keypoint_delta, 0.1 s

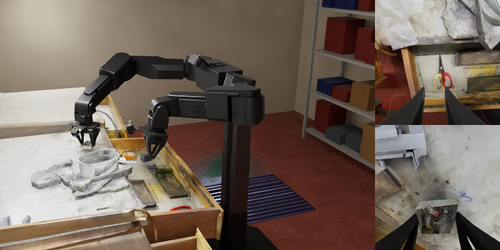R -432 696 1682, -2 100 6, -96 -4 27, 51. L -125 599 1344, -19 98 -6, -28 0 96, 27. Base. Camera 739, 0 34 94, 100 0 0

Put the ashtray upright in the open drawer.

R500491501484499502514500493 L500500500499500504501500496 B500500500
